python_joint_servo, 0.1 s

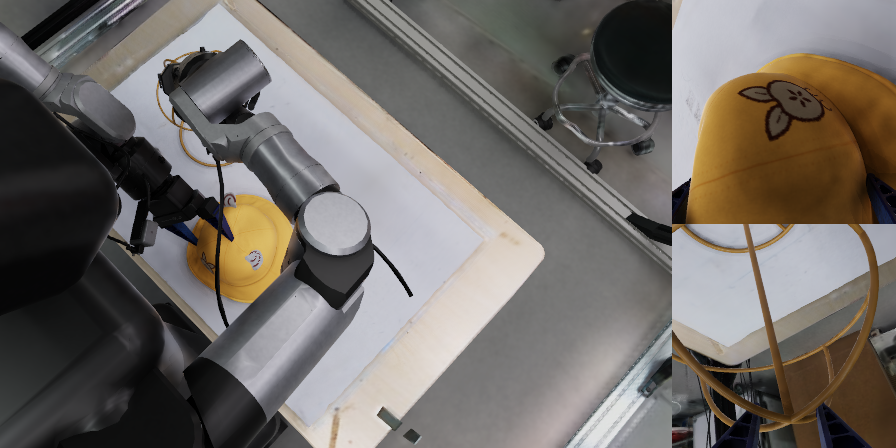R joints -81 -11 73 -77 117 -47 -61, 358 251 270, 13 56 -82, -85 49 20, 33. L joints -40 60 -93 -101 -24 -9 97, 188 64 97, -2 -76 -65, -50 57 -65, 94. Camera 155 -277 1168, 20 18 -96, 69 -72 1
right.servo_j([-1.422, -0.199, 1.272, -1.341, 2.044, -0.815, -1.065])
right.gripper.move(0.033)
left.servo_j([-0.701, 1.048, -1.627, -1.757, -0.425, -0.154, 1.693])
left.gripper.move(0.094)

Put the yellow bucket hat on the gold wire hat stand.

right.servo_j([-1.424, -0.200, 1.274, -1.341, 2.042, -0.813, -1.064])
right.gripper.move(0.034)
left.servo_j([-0.695, 1.049, -1.621, -1.754, -0.425, -0.159, 1.696])
left.gripper.move(0.054)
